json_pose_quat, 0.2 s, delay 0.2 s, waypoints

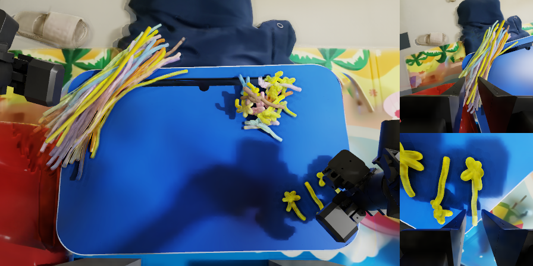R 203 -281 18, 0 0 -100, 66 -75 0, 23. L 390 294 193, 43 -13 -89, -27 -96 1, 18. Camera 140 6 716, 27 1 -96, 1 -100 -1
{"right": {"position": [0.203, -0.281, 0.018], "rotation": [0.002, 0.935, 0.353, 0.001], "gripper": 0.023}, "left": {"position": [0.390, 0.294, 0.193], "rotation": [0.034, 0.964, -0.129, 0.228], "gripper": 0.018}}

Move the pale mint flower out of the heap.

{"right": {"position": [0.203, -0.281, 0.041], "rotation": [-0.001, 0.937, 0.351, 0.000], "gripper": 0.020}, "left": {"rotation": [0.034, 0.965, -0.128, 0.228], "gripper": 0.019}}
